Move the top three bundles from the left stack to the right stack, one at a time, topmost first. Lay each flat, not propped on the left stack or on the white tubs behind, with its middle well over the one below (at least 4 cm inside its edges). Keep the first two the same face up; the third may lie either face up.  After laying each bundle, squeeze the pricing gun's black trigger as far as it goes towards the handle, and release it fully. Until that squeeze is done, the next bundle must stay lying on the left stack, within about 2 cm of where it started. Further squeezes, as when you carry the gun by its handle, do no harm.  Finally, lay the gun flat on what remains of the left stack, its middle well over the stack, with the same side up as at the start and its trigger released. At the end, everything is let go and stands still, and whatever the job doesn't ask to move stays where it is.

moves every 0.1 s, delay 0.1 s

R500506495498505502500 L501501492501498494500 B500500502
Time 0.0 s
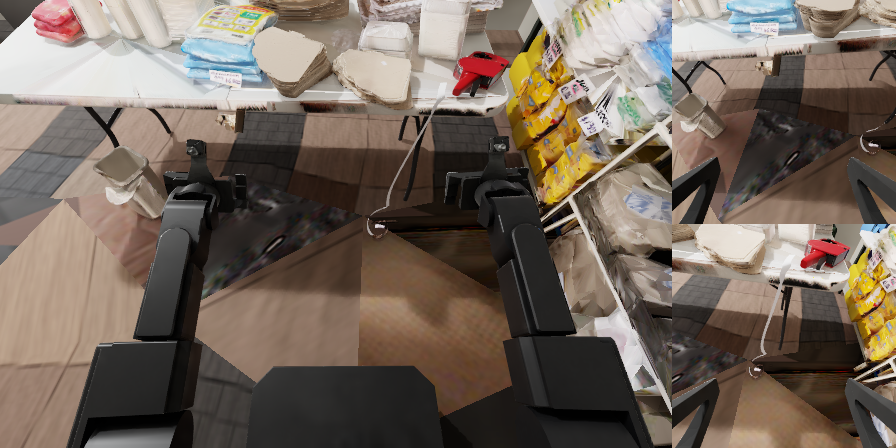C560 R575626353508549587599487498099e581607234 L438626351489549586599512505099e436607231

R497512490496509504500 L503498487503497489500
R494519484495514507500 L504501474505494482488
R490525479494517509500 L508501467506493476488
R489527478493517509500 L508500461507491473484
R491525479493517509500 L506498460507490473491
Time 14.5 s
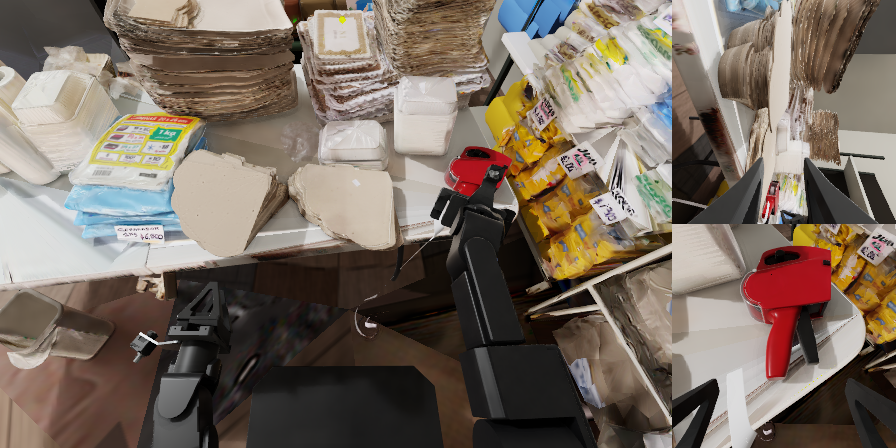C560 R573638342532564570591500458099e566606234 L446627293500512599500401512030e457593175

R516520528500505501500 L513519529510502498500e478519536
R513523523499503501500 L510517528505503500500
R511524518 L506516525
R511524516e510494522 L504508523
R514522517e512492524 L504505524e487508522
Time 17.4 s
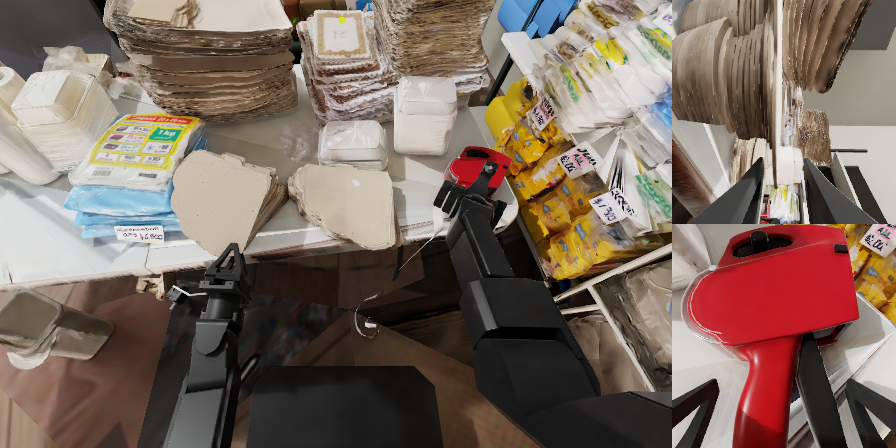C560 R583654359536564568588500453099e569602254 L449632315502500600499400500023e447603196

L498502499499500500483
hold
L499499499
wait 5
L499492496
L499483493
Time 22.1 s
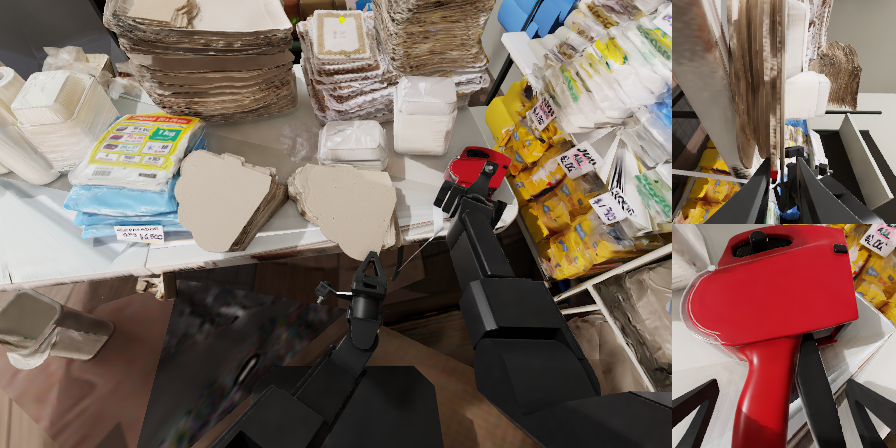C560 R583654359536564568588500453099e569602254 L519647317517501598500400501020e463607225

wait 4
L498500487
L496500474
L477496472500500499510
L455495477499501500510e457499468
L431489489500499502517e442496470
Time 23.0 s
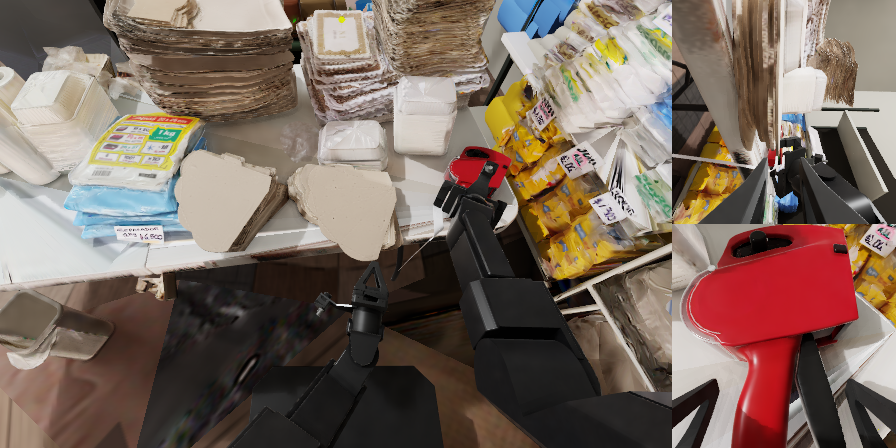C560 R583654359536564568588500453099e569602254 L516646310518502598498400502026e459607218

L427482494501500503512
R500500500500500500460 L430482494494500501521
R500500500500500500460 L429485493488501503516
R500501500500500500460 L425482494486502505524
R499501500500500500469 L425480496484502505516
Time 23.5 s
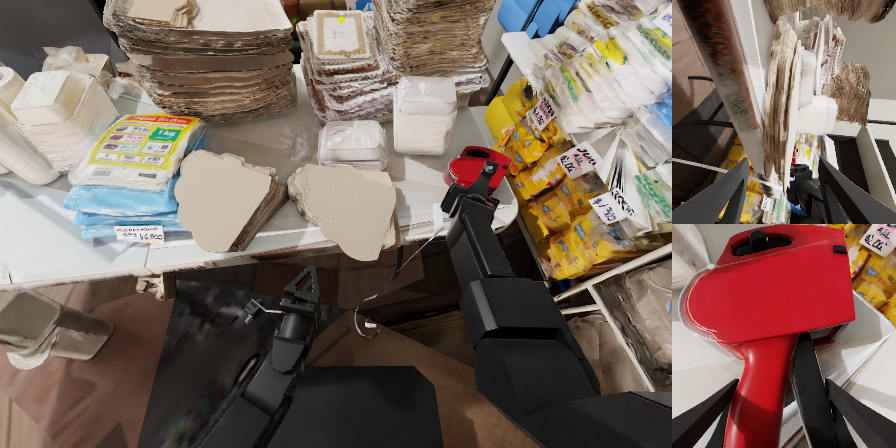C560 R583654359536564568588500453058e569602254 L483645305520520596503402520056e432602204

R500501499500500500483 L429479497482502505523e448473481
R500501499500500500486 L430479498481502505516e452471488
R500500500500500500486 L435480501487501503515
R500500500500500500486 L439483504492502504508
R500500500500500500538 L454495517496500503505
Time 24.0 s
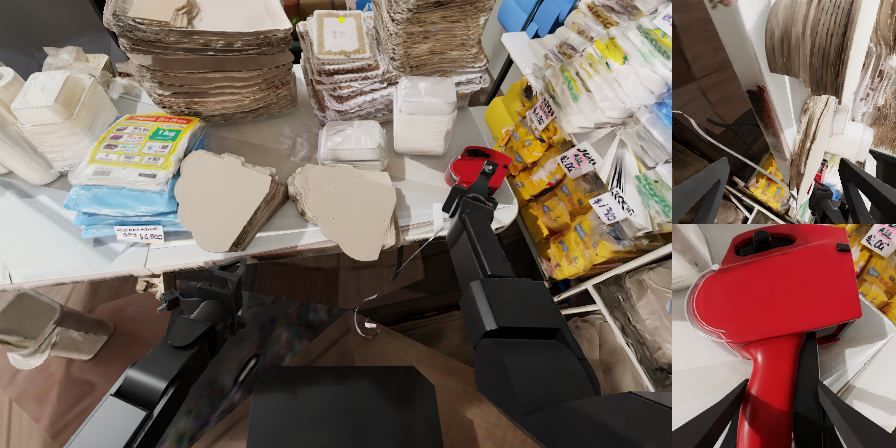C560 R582654359535564568589500454049e569602254 L450641303521552583511415551086e408590199

R500500500500500500538 L470501530
R499500501500500500529 L482504542e506513529
R499500500500500500509 L483507546e511516533
L487507536
Re505499501 L494509525
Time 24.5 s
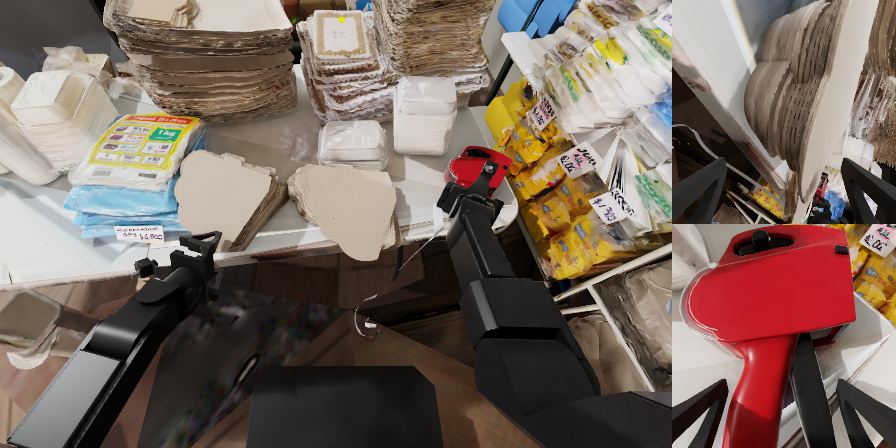C560 R583654359536564568588500453085e569602254 L438640317521554582513416552089e404589208

Re505499501 L497508511
R501499502 L499506504
R505499500 L502504500
R504500499 L502504500
R503500500 L502504500
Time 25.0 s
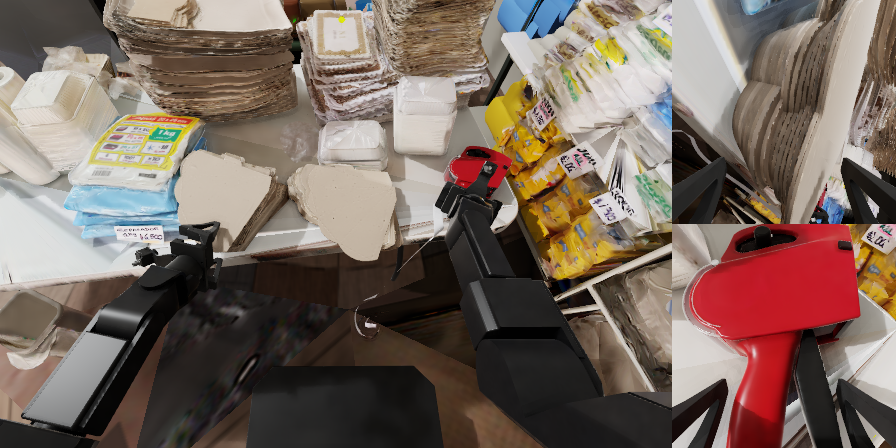C560 R582654359535565567588501453085e570601254 L436641322520554582513416552089e404591213

L502504500
L502503500
hold
hold
hold
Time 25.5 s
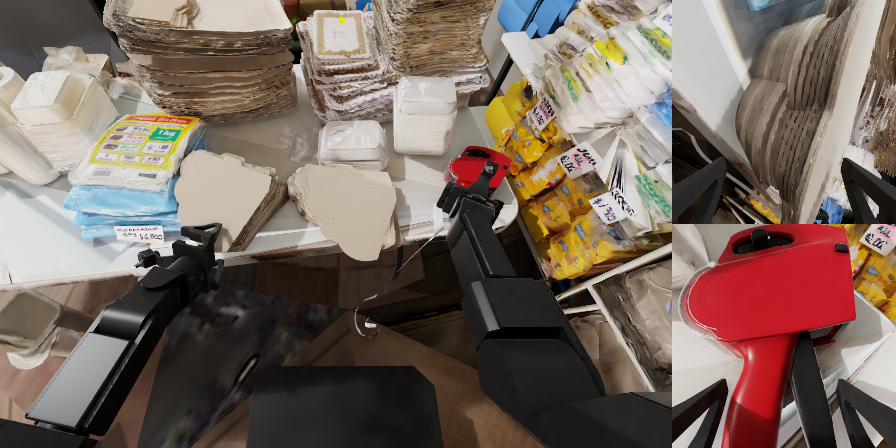C560 R583654359536565567588500453085e570601254 L437642322520554581512416553089e405591212

hold
L495507489
L491514476
L487516464
L484515457496500502500
L488505473497500502500
L490503484497501502500e497495487
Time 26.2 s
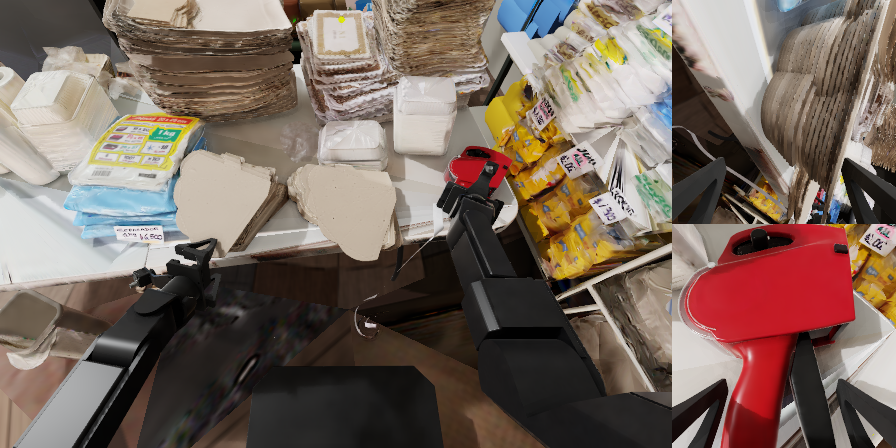C560 R583654359536565567588500453085e570601254 L435644313521552583510415551089e405590205

L492495493509500499500e506500485
L493488496520499496500
L497494493522499494500
L496496494521499493500
L493497496520498494465
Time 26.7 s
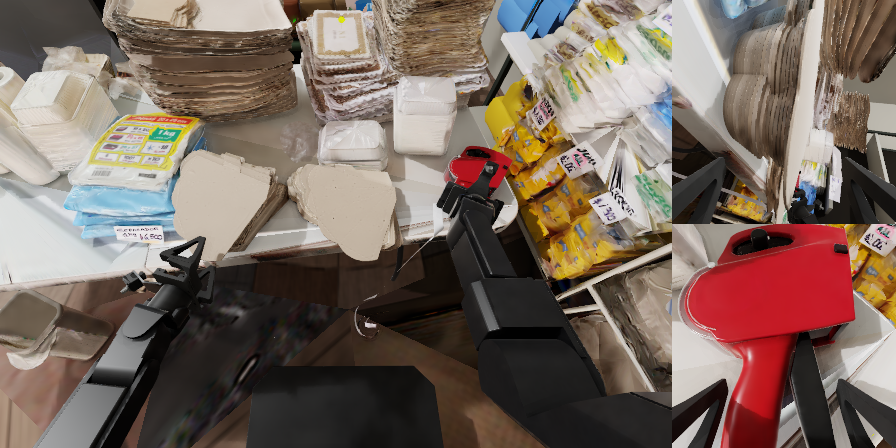C560 R583654359536565567588500453085e570601254 L434635313525523594506403522090e409591200

L493496498520498494465
L494502500510498496460
L494506502501497499473
L494501500500499501486
L496500499
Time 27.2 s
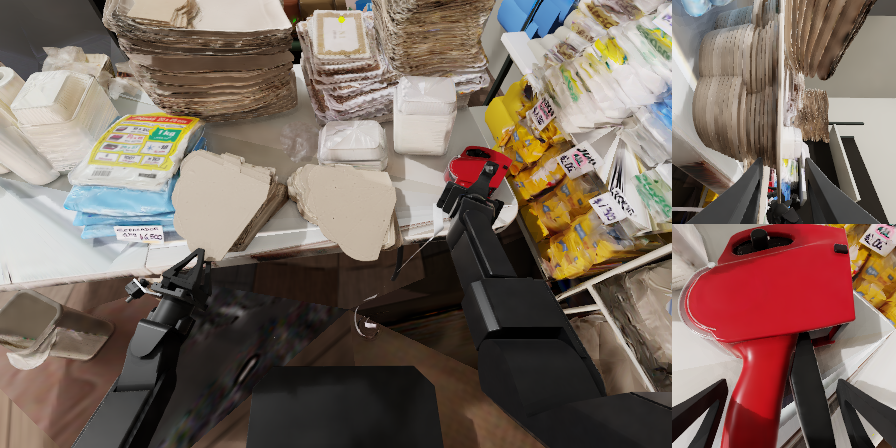C560 R583654359536565567588500453085e570601254 L433633312525500597499400501030e416595201

L496501499
L496500499
L497500499
L497500499
L498500499
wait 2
L500500500500500500470
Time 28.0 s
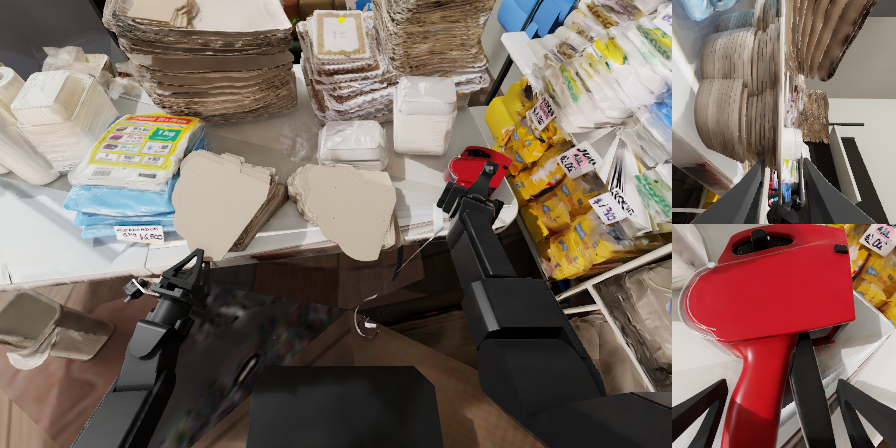C560 R583654359536565567588500453085e570601254 L433634312524500597499400501029e416595201

L500500500500500500470
L500500500500500500484
hold
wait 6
L498491497
L497482493
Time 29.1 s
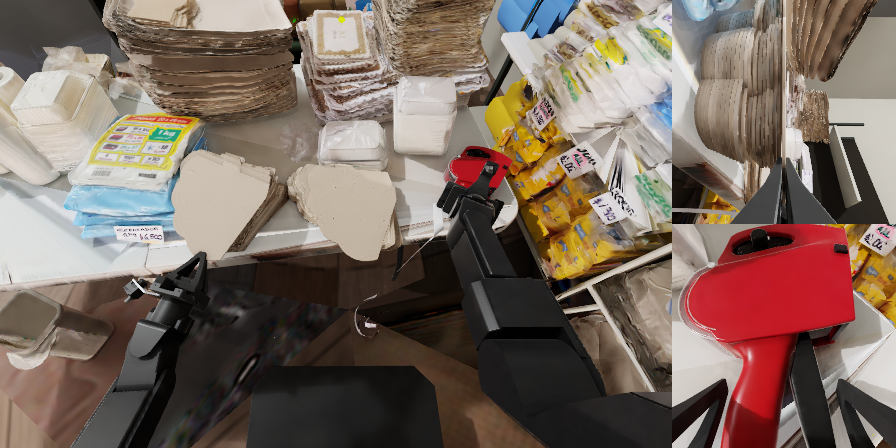C560 R583654359536565567588500453085e570601254 L433634312524501597499400501002e415595200

L508478491
L519480492
L545486498502504500498
L563492501502505499498
L579497501501505496498
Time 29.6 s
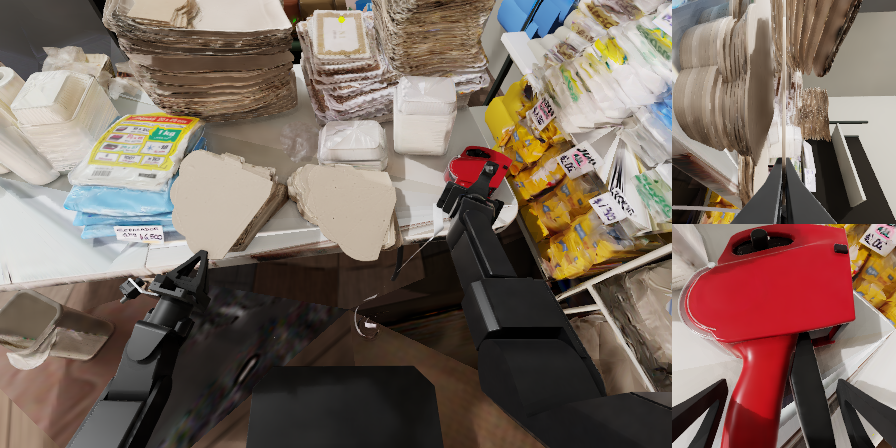C560 R583654359536565567588500453085e570601254 L439628310525502597504400502002e416593196

L581497502501504495498e547520501
L577493504502503496498e548519503
L575492507502502496498
L573493507502503497498
L569494507502502497498
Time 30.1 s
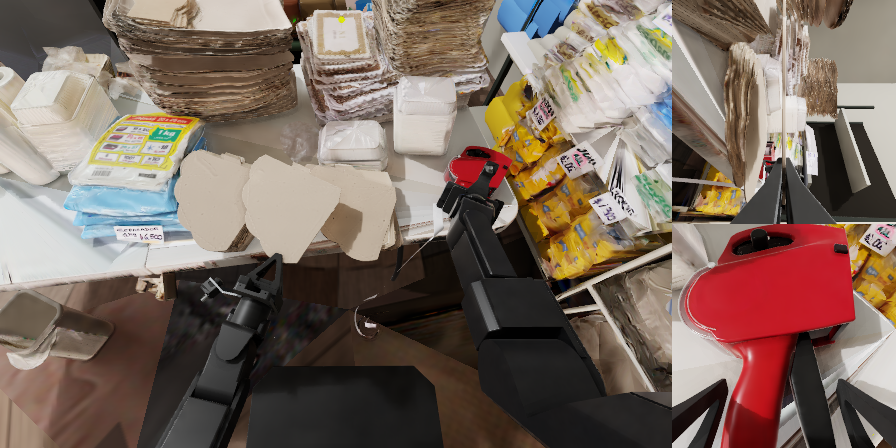C560 R583654359536565567588500453085e570601254 L475630310530503595502400503002e435601197

L562507507501501497498
L558519506
L546532505
L538534503
L527532502
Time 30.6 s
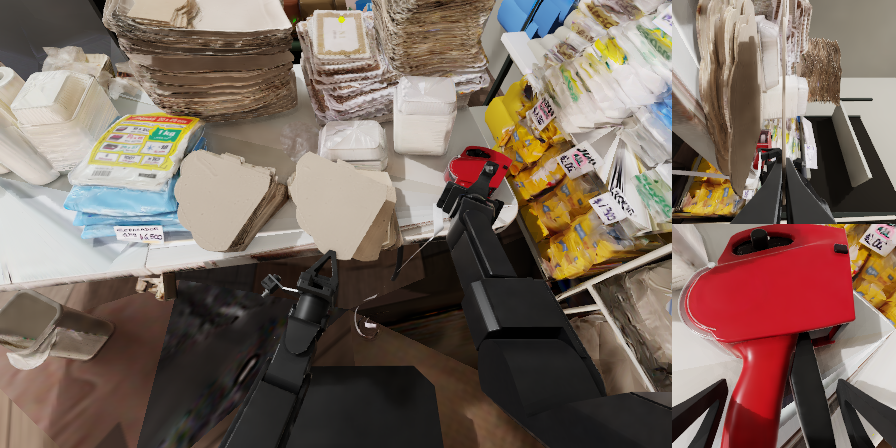C560 R583654359536565567588500453085e570601254 L499634313530500595500400500002e450605205

L521528501e504504524
L516522500e499503523
L514519500
L504513500
L502509500
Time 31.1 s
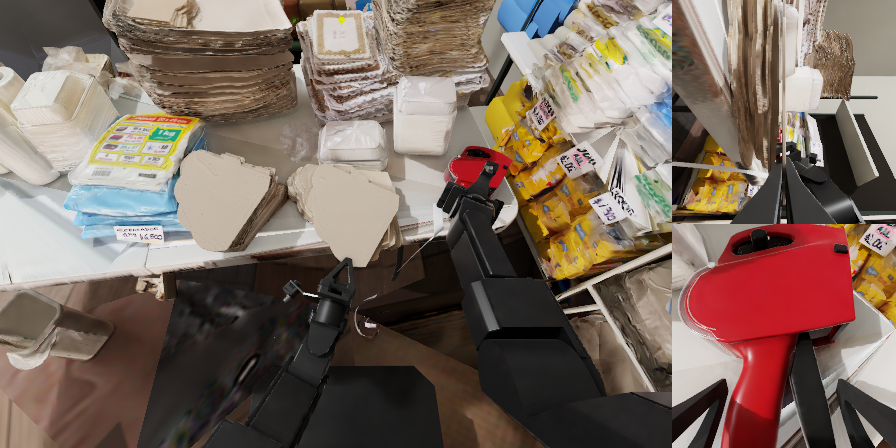C560 R583654359536565567588500453085e570601254 L506644313531500595500400501002e453607213

L502502500
L502501500
L502501501
L502501501
L502501501
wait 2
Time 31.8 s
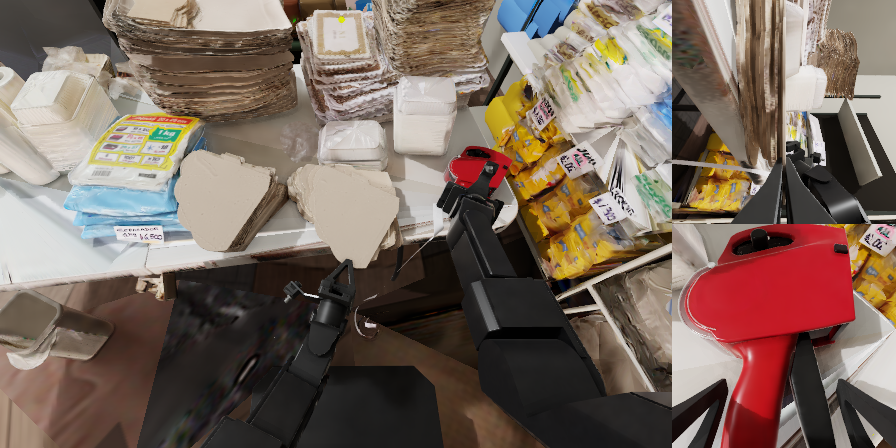C560 R583654359536565567588500453085e570601254 L506646313531501595500400501002e453607214

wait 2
L500501500500500500520
L500501500500500500520
L499501500500500500516
L500499500
hold
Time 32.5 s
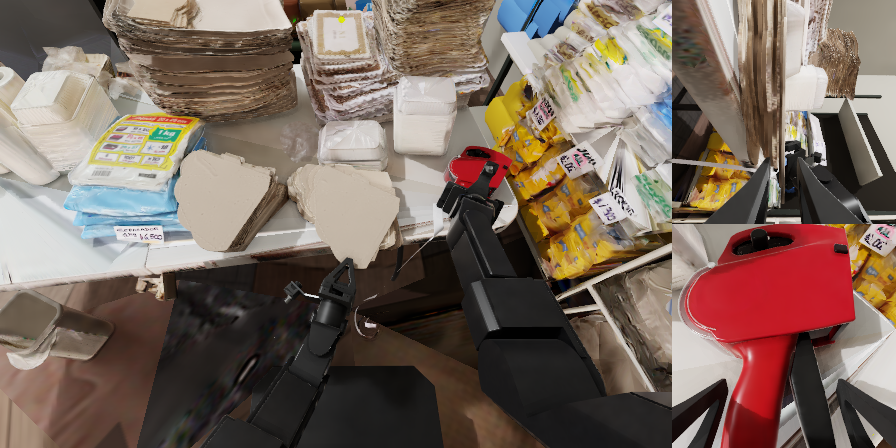C560 R583654359536565567588500453085e570601254 L506646313531501595500400501020e452607214

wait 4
L496500487
L493501474
L472497476500500500510
L455497482498500500510
L436488495499499502518
L428483499498498502514
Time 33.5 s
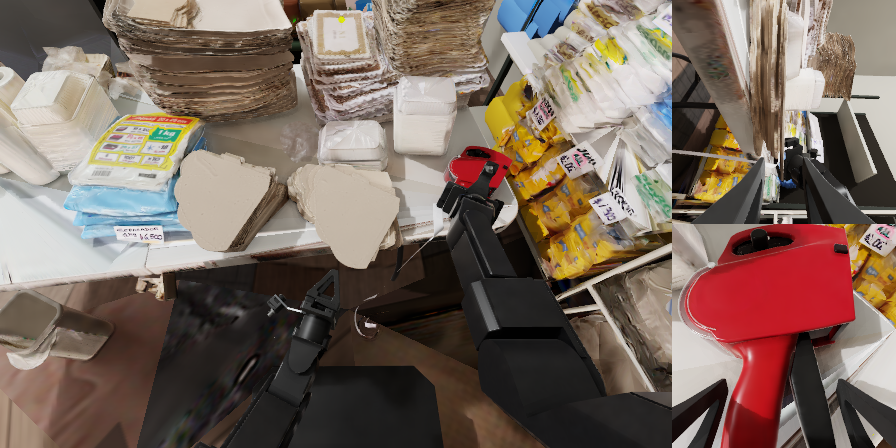C560 R583654359536565567588500453085e570601254 L495645306532503595499400503031e444605206

R500500500500500500460 L427483496490497505527
R500500500500500500460 L429487492481497507520
R500501500500500500462 L431480491478496507531
R500501499500500500482 L431475495477496509521
R500500500500500500486 L438474499483497507521
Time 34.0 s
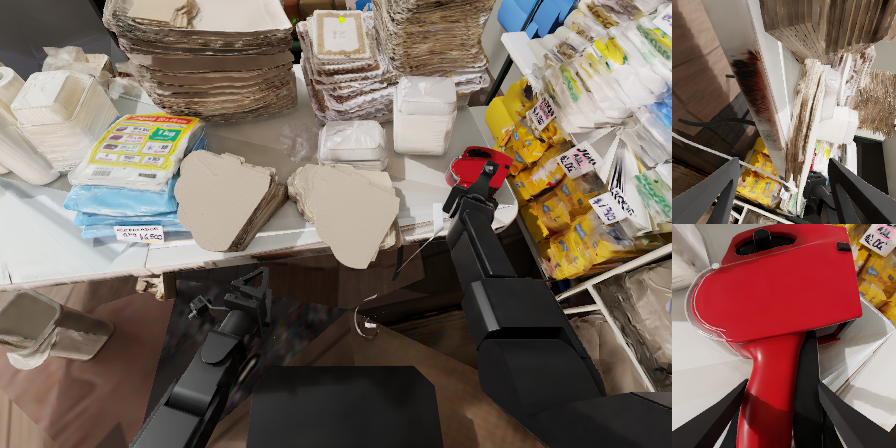C560 R583654359536564568588500453049e570601254 L460646302525540588508408540073e421596196

R500500500500500500486 L443476502489499506511
R500500500500500500486 L460490516494499503507
L471497531e495505522
R500500500500500500538 L483502544e505514533
R500500500501500500538 L482507546501497500500
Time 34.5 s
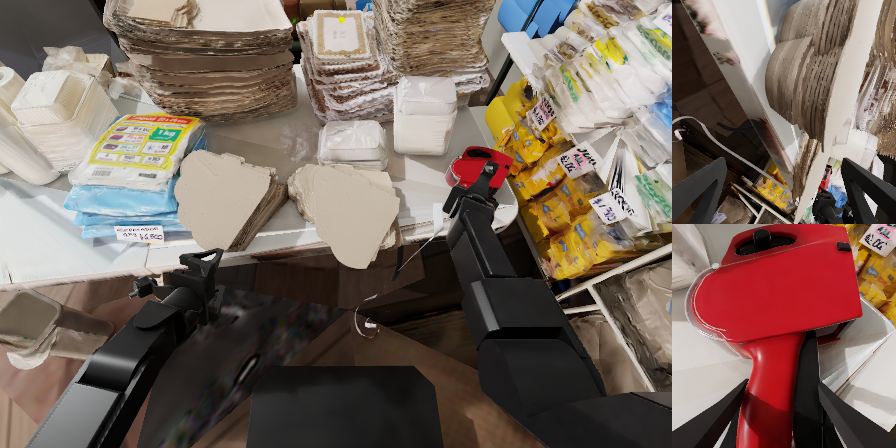C560 R583654359536564567588500453052e570601254 L439640309522555581514416553088e408590199

R500500500501500500529 L492511532
R500500500500500500509 L496512521
L502510508
L505508501
L507506498
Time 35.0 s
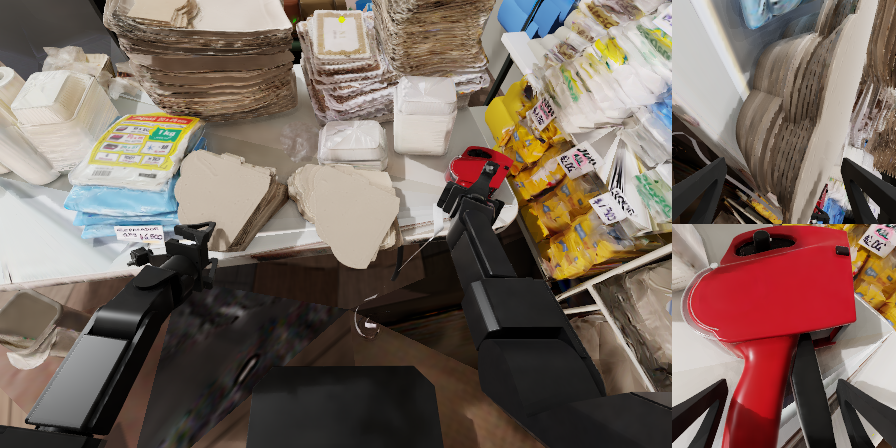C560 R583654359536564568588500453085e570601254 L434641322520554582513416552088e408593211

L506506498
L506506498
L506505498
L505504499
L502502499
hold
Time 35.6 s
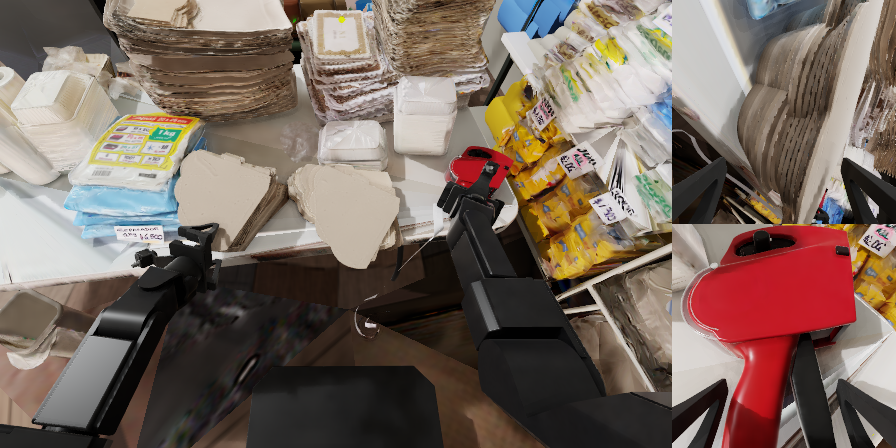C560 R583654359536564568588500453085e570601254 L435642322520554582512416553088e409593210

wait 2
L496508487
L491515473
L488516464
L484514463496499501500
L487503480498499501500
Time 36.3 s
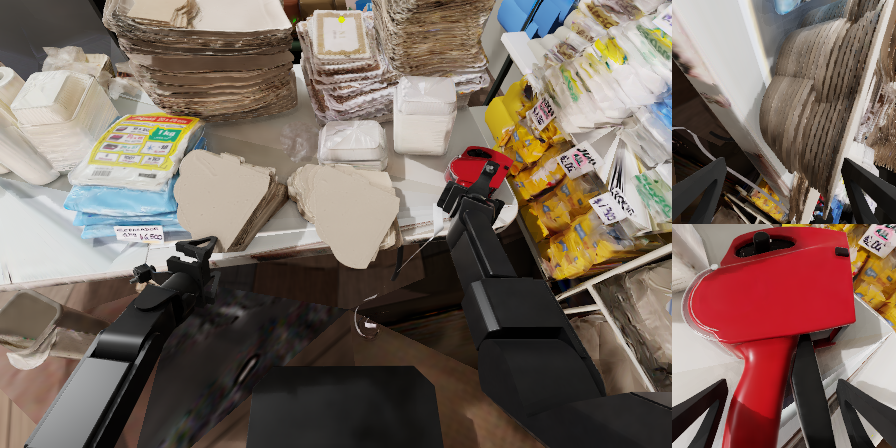C560 R583653359536564568588500453085e570601254 L435644315522552583511415551089e409592205

L491503486498499502500
L492495494509500499500
L493487498519500496500
L490491498522498495500
L494493500523498494500e525513495
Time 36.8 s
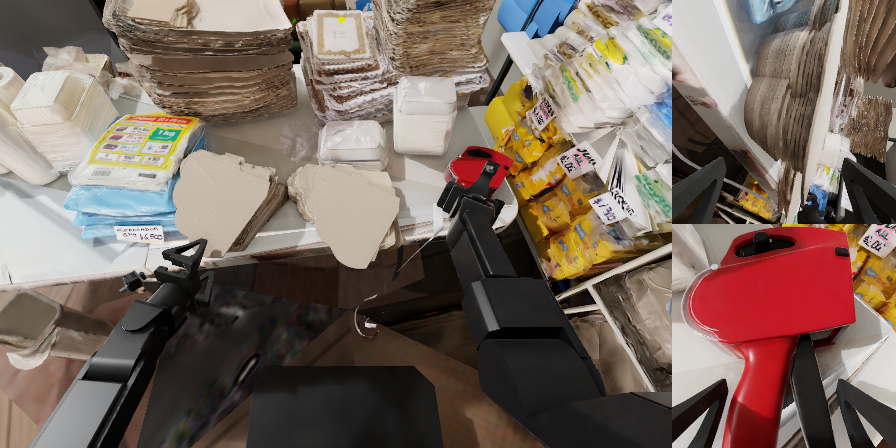C560 R583653359536564568588500453085e570601254 L433638313524533591508406532090e410591199

L496495500521498493465
L492495502520497493465
L492497506511498497460
L491502506502497500473
L493500501500498500486
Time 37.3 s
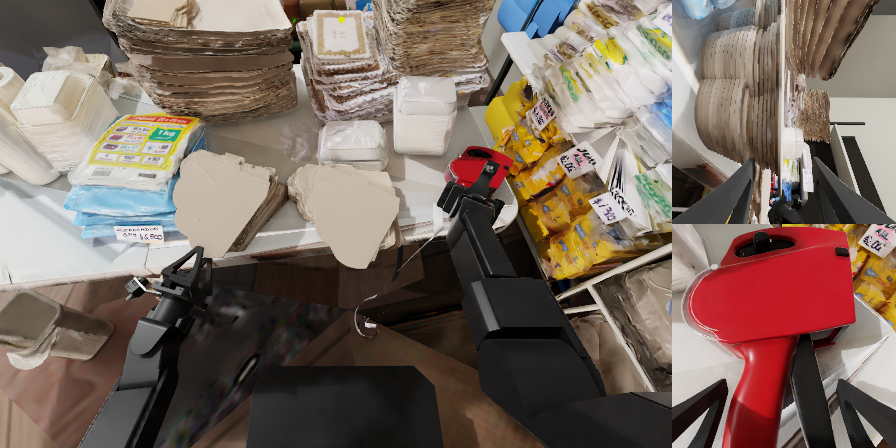C560 R583653359536564568588500453085e570601254 L433634313525501597500400501038e419597200

L495499500
L496499500
L495499500
L497499501
L498499500
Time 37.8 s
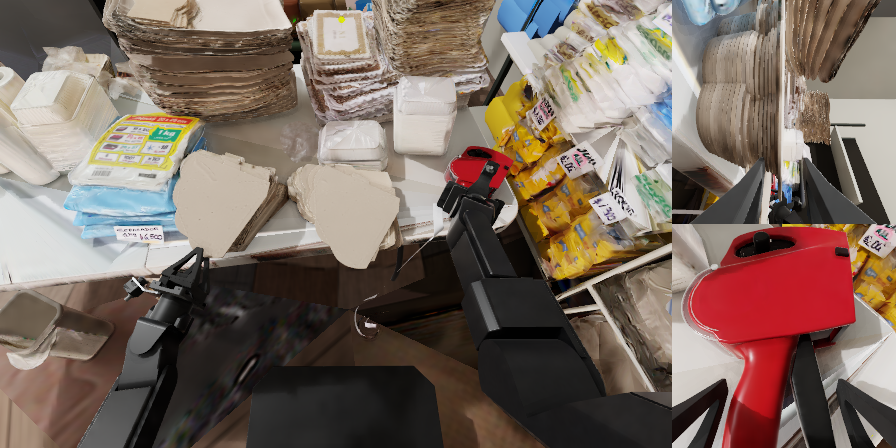C560 R583653359536564568588500453085e570601254 L432634313524501597500400501029e419597200

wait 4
L501499502
L503499503
L503499502
L503499501
L503500501
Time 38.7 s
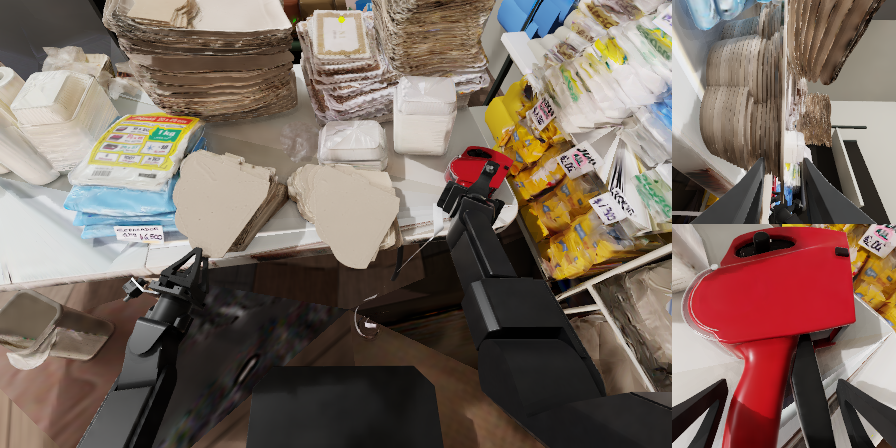C560 R583653359536564568588500453085e570601254 L431635313523502597500400502029e419597200

L503500501
L503500501501501500470
L503500501501501500470
L502500501500500500484
L502499501
L502499500
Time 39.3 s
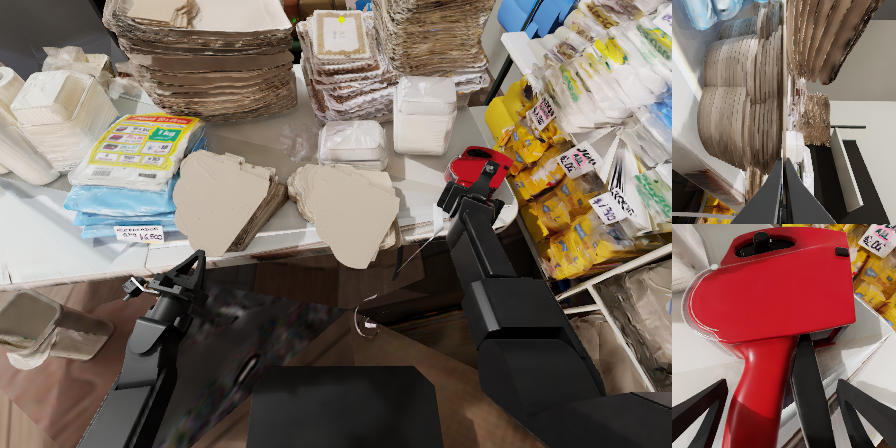C560 R583653359536564568588500453085e570601254 L432634313523501597500400501002e420596200

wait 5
L499491496
L498481493
L510477489501503500498
L521482486501506501498
L541490491501511501498
L560495495501514500498
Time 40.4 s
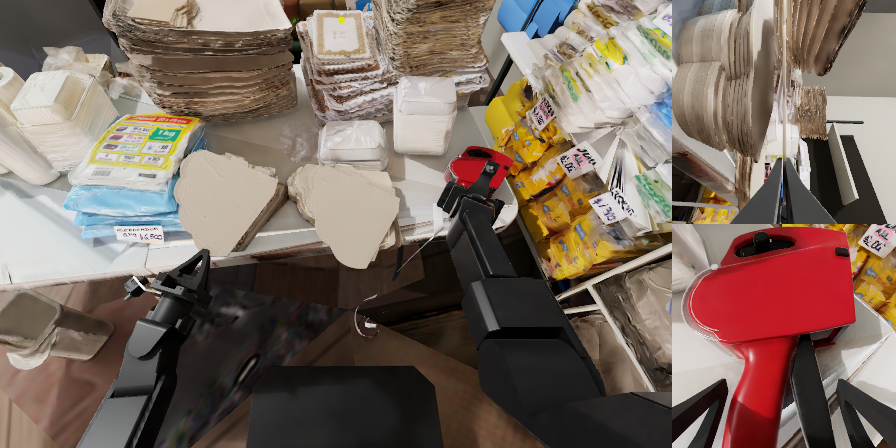C560 R583653359536564568588500453085e570601254 L439628311528501596500400502002e420596196

L570498498501514499498
L574498499501513498498
L573495503502511498498
L568494504502508499498e535515509
L561503503501504498498e540514508
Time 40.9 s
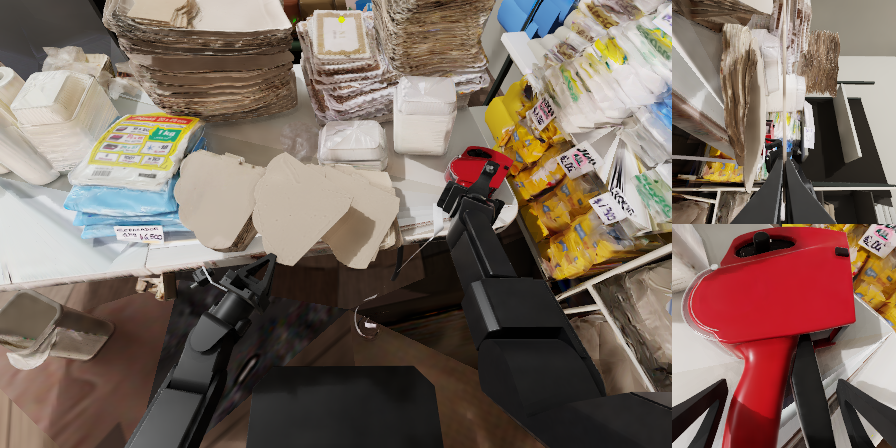C560 R583653359536564568588500453085e570601254 L472630310548503588502400502002e428600200

L555510503501500497498
L544523503
L534535501
L522537499497500500498
L514534498497501500498
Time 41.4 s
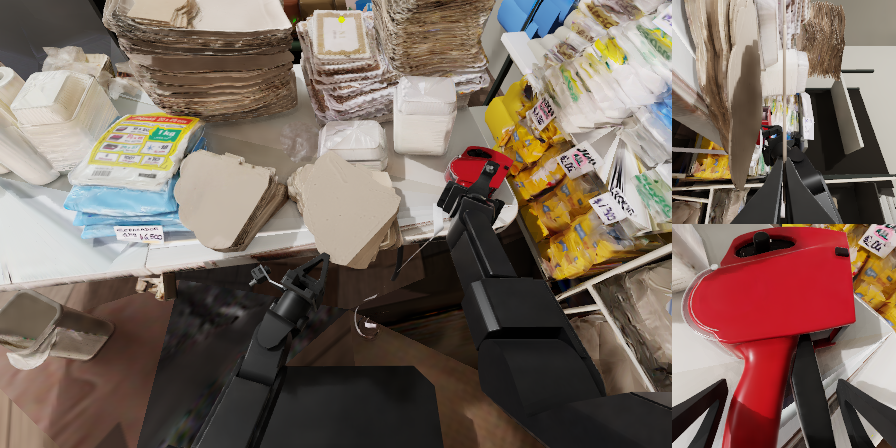C560 R583653359536564568588500453085e570601254 L496635311550499587499400499002e444605205

L506529498
L503526499
L502517499
L502510499
L501503499
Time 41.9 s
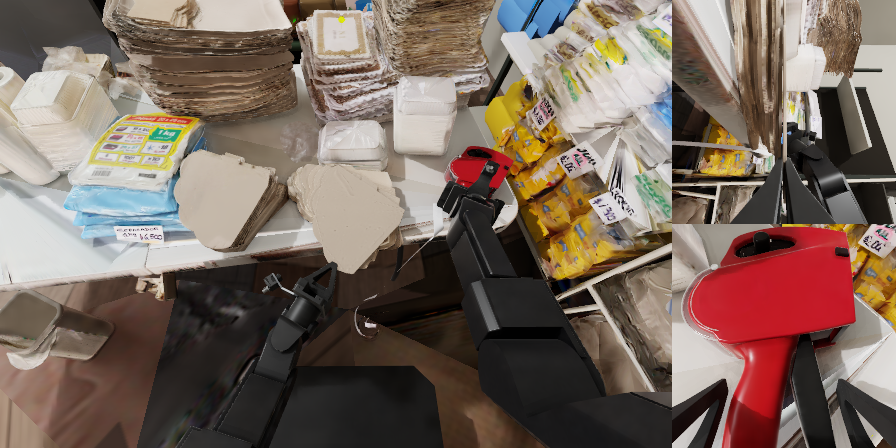C560 R583653359536564568588500453085e570601254 L499645311550500587500400501002e447606210

hold
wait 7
L500501500500500500520
L499501500500500500520
L499501500500500500516
hold
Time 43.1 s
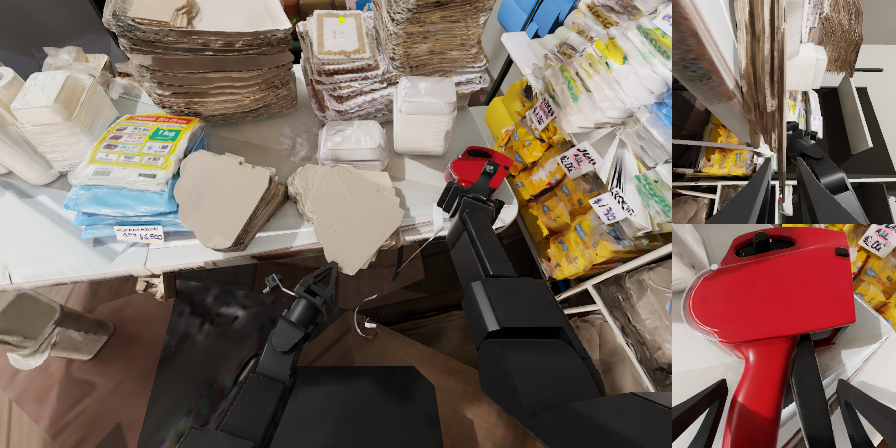C560 R583653359536564568588500453085e570601254 L499645311550501586500400501020e447606210

hold
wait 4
L494501488
L488500476
L467496480499499501507
L445494487499499501507
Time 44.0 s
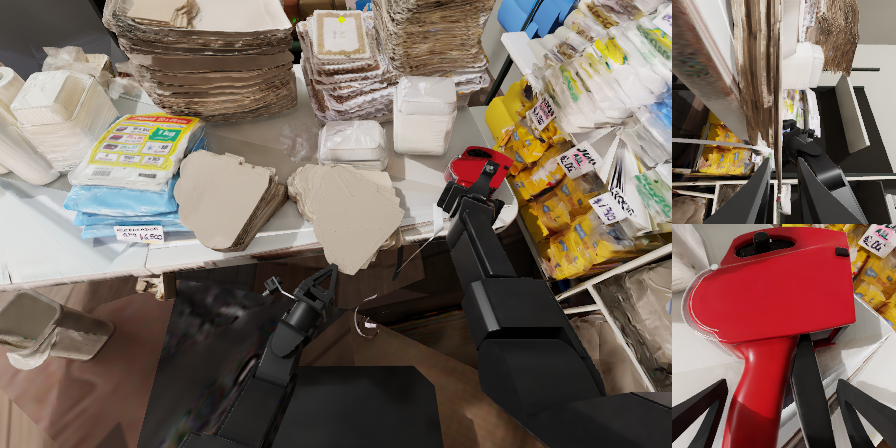C560 R583653359536564568588500453085e570601254 L498645307550500586498400501022e445605208

L426485499502500503507
L421481503502500503500
R500501500500500500460 L423481498502500503500
R500501500500500500460 L425487490501500503500
R500501500500500500462 L425492484
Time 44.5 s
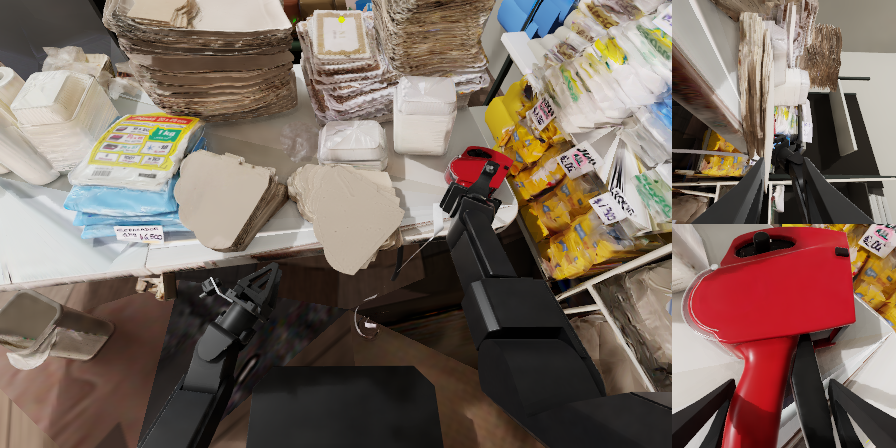C560 R583653359536564568588500453062e570601254 L466639306550499586497400501029e427600202

R500501500500500500482 L425493482500500503500
R500501499500500500486 L426494479500500503500
R500502499500500500486 L426498476499500503500e472479485
R500501500500500500486 L433504474497499504500e481483484
L438504476498497503500
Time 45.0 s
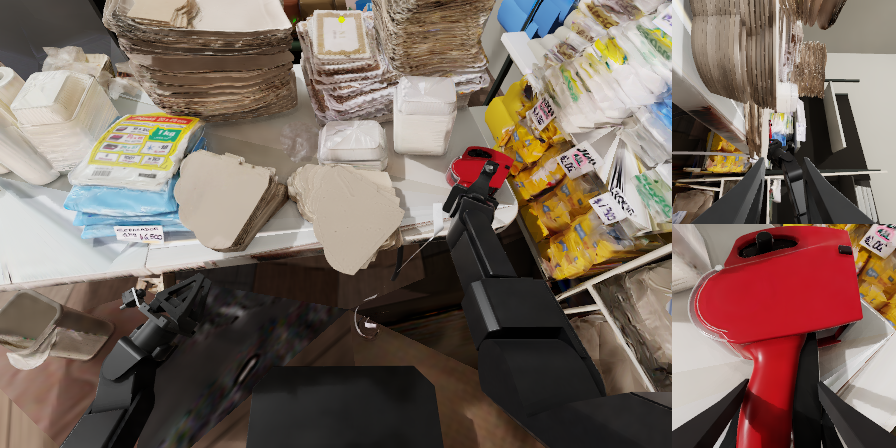C560 R583653359536564568588500453049e570601254 L434634298551497586497400499029e411591197

R500501500500500500538 L456503480
R500501500500500500538 L465505485497499503500e498496491
R500502500499500500529 L481503490e504500491
R500502499499500500509 L489501494
R503501507 L502505493
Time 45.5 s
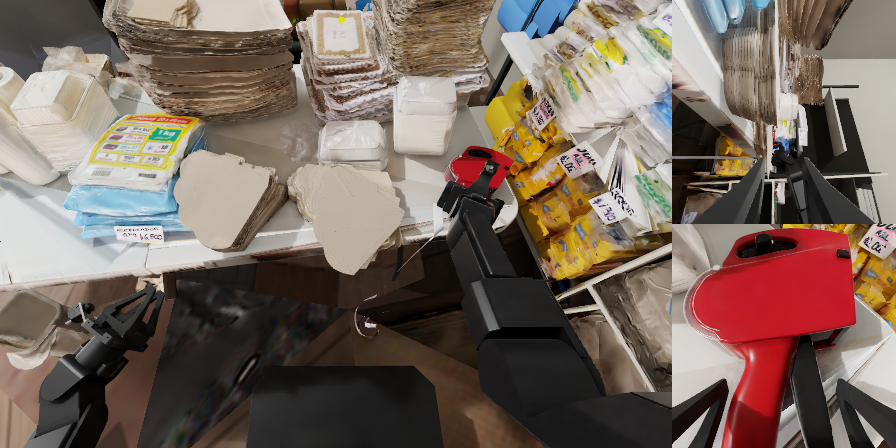C560 R583653359536564568588500453084e570601254 L416633293550498587500400498029e408588194

R507501514 L502504493
R507501512 L501504494
R505499507 L501504494e509504494
R502502500 L502503496e509504495
R501504499
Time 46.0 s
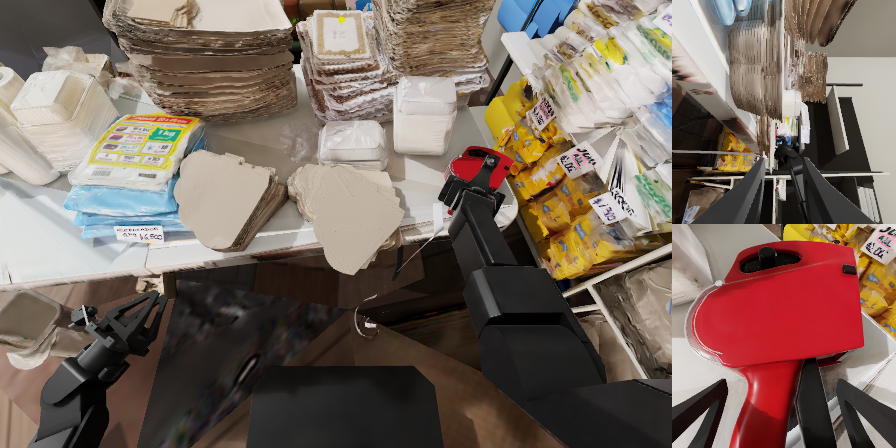C560 R584653363536563568588500453085e571600258 L417635291550500586500400500029e409588193

R501504499499500501460
R501504498499500501460
R502503498500500500462
R503501499500501500480
R503500500500501500481 L498499500
